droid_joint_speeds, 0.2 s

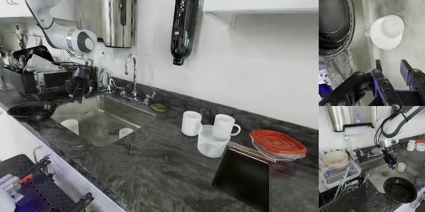R joints 25 20 6 -112 5 111 123, 427 282 61, -37 -9 -92, 93 -12 -36, 32. Camera 16 -456 360, 80 48 -37, 54 -84 8

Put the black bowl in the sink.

[-0.03, 0.01, 0.06, 0.05, 0.29, -0.03, -0.01, 0.63]
